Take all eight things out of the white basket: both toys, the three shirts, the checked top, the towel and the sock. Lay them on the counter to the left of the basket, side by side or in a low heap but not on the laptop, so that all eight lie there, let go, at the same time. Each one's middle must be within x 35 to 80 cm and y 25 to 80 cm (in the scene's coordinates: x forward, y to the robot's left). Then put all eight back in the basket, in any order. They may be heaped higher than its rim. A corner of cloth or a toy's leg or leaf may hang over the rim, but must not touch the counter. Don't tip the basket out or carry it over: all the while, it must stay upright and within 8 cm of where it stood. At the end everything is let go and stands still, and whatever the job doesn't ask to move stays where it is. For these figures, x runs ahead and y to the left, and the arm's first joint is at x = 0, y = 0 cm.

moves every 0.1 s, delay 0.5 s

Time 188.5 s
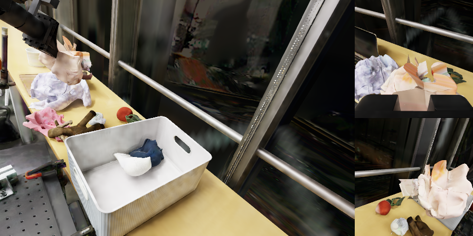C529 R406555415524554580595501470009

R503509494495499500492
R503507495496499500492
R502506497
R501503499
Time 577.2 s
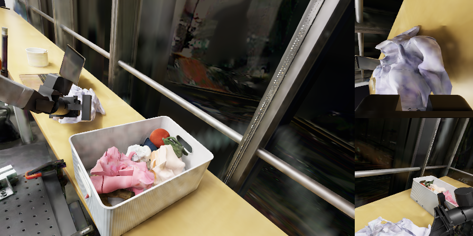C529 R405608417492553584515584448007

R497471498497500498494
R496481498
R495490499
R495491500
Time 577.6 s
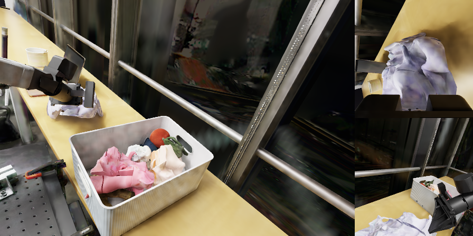C529 R407597419493560580514580441007

R496488503503500497494
R497486504504499497494
R498485504504499497494
R500486504504500498494
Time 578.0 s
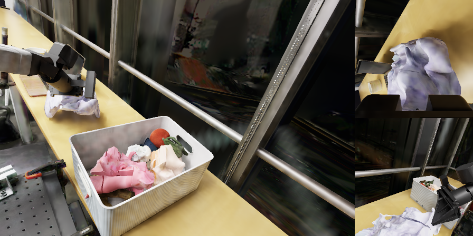C529 R407591418494564577514577437007

R501489502503500499494
R501493501
R500494500
R500494500
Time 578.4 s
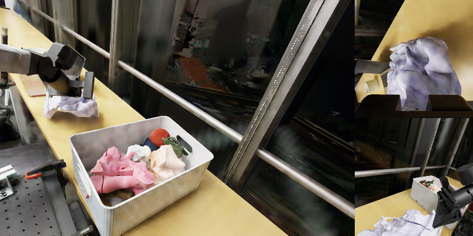C529 R406592418494565576515576436007

R500494500
R500494500
R500494500
R500496501
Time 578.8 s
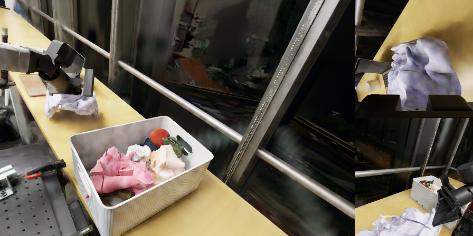C529 R406590418494564577516576437007

R500498501
hold
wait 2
R501494500
R502489499500501500494
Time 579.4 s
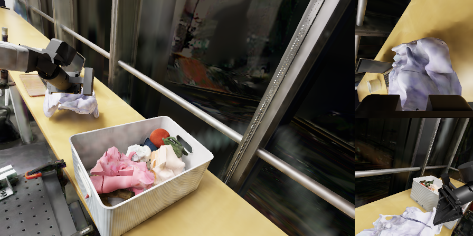C529 R406589418495563577516577438007

R503482497
R504480494498502501494
R505478490496503501494
R505477488495504501494
R506476487494504501494
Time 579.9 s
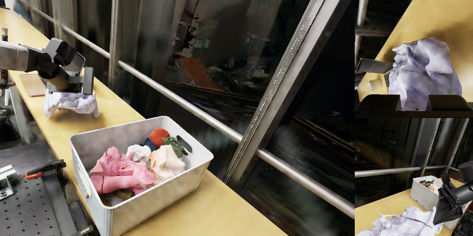C529 R406587419495562578516578439007

R507477486494505502494
R509478485493505502494
R510481485492506502494
R510486486492506503494
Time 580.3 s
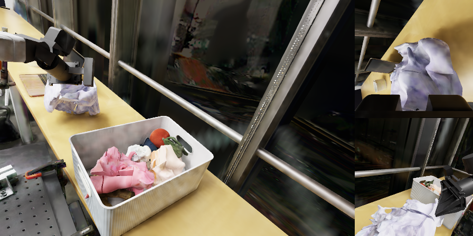C529 R407579420495560580517579441007

R510492489491506503494
R510504491489506504494
R511512493488505505494
R510526496487505505494
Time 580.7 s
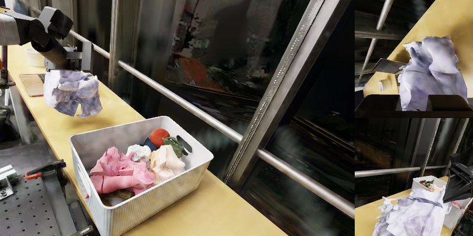C529 R407566418498559580517580442007

R509535498486504506494
R508538500487504505494
R508535502489503505494
R508531502491503504494
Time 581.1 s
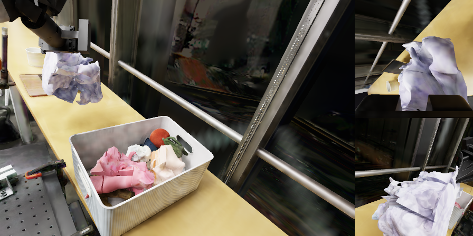C529 R408551415500556583517582445007

R508528503492503504494
R507526503493503503494
R505521502494502502494
R502512500496501501494
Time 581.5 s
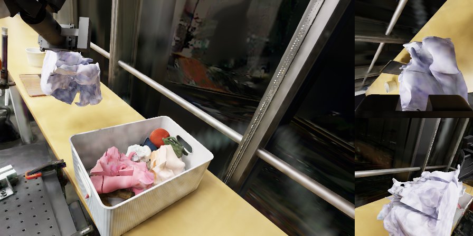C529 R409551413501559580515579441007

R500504499
hold
R500497500
R499497500
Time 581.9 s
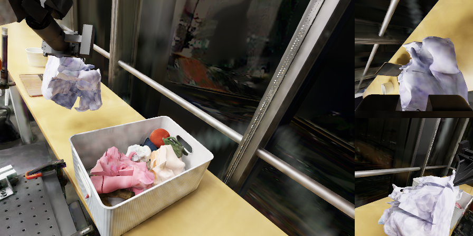C529 R411557414501564576512576436007

R500497500
R500497500
R500497500
R500497500
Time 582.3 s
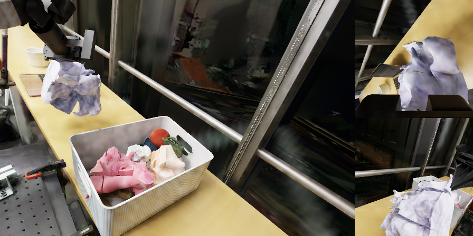C529 R411559414501566575511574434007

R500497500
R500497500
R500497500
R500491497503501500494
R500484494504501500494
R501475489506502500494
R501464485509503499494
R500453479512503499494
R499445478514503498494
R499440477515504498494
R499439477516504498494
R500441476516504498494
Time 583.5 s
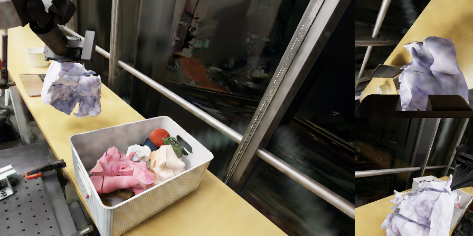C529 R412558413502566575509575434007

R501441475516505498494
R506444473515507498494
R511447472514510498494
R520454472511513498494
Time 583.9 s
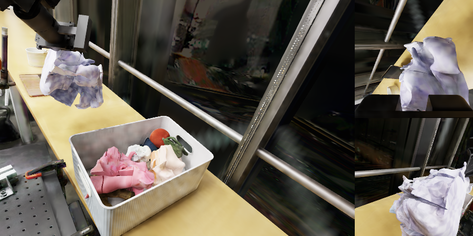C529 R412544406507557582508581442007

R526460472510516498494
R531469474508518498494
R533477474505519498494
R534483476504520498494
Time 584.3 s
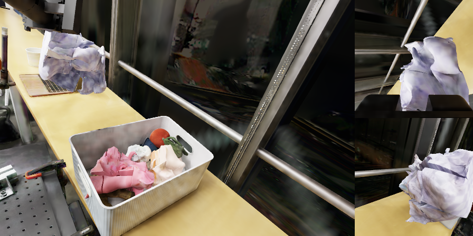C529 R414531399512548587506587452007

R535489478502520499494
R536492478502520499494
R536493477501521500494
R536494476501521500494
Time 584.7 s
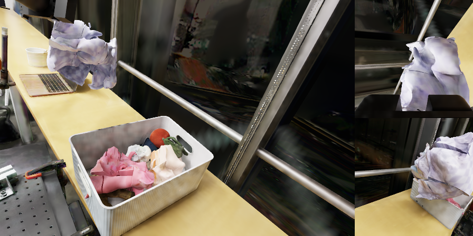C529 R423522392526541587501591458007

R535494475501521500494
R535494474501520499494
R536494474501521499494
R537496473501521499494
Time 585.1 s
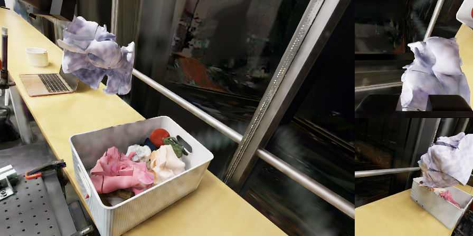C529 R434520386543540581493591459006

R537497474501521500494
R537500474501520500494
R538502475500520501494
R527503484500515501494
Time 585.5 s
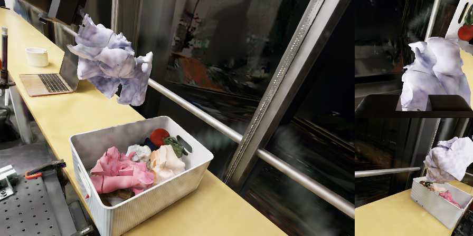C529 R446521381559541570485591460006

R525505486500513501494
R523507488500512501494
R521507489500510501494
R522509490499510501494
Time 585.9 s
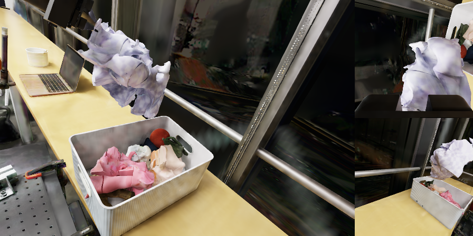C529 R459520372573540555477591465006

R520510493499509502494
R518510495499508502494
R516508496499507501494
R513504494500506500494
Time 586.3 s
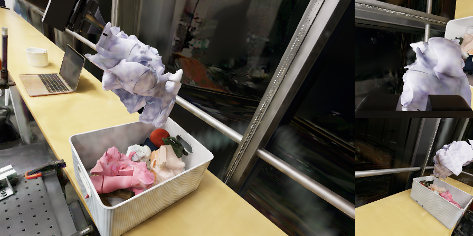C529 R465520367579540547473591468006

R510501494500506500494
R511501494500506500494
R511501494500506500494
R509502495500505500494
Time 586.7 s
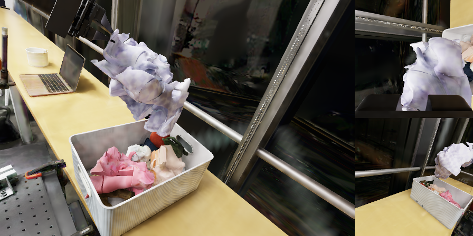C529 R470523366581542541469590469006

R507503496500504500495
R504502498
R503502499
R503502500
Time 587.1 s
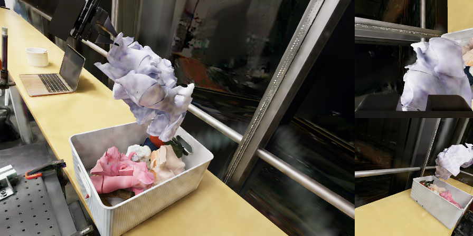C529 R473523364583542537468590471006

R503503500
R503503500
R502503501
R502501501
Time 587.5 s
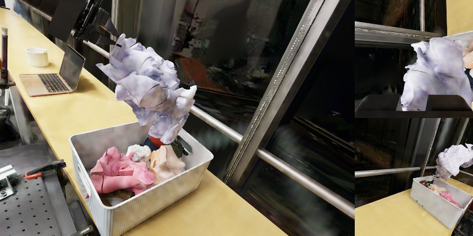C529 R474524363584542535467590472006

hold
hold
hold
hold
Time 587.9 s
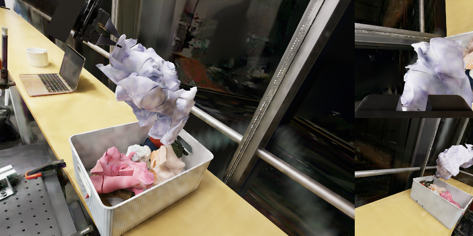C529 R474524363584542534466590472006

hold
hold
R500498500
R499497500
